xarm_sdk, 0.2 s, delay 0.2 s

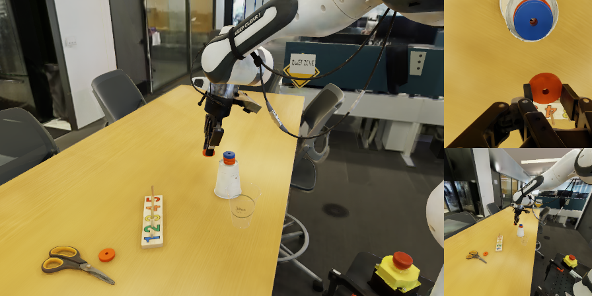R 648 -112 166, 11 16 -98, -81 59 0, 36. Camera 90 485 555, 58 -69 -43, -75 -66 3
arm.set_servo_cartesian([647.9, -112.1, 165.7, 179.9, 11.2, -126.1])
arm.set_gripper_position(352)

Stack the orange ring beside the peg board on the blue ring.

arm.set_servo_cartesian([626.0, -151.2, 179.2, 179.8, 12.0, -125.2])
arm.set_gripper_position(0)
